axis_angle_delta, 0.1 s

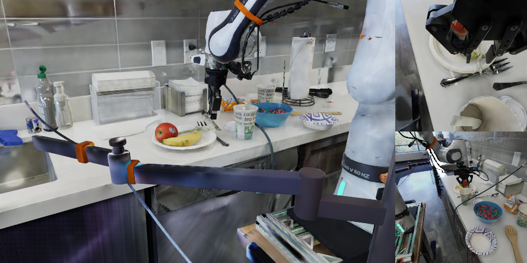R 487 176 94, 13 0 -99, 94 -30 13, 38. Camera -457 657 415, 86 -38 -34, -41 -91 0

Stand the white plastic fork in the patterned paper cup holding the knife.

position: 0.8 0.0 -0.4; rotation: 0.51 -0.73 0.46 1.1; gripper: 3.8
